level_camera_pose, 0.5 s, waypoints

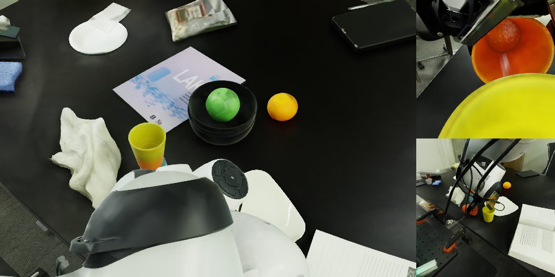R -130 912 546, -48 86 20, 41 1 91, 73. Camera 958, 0 74 67, 100 0 0
R468728387452586520541501591073

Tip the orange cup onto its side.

R468730387451585520540501592085
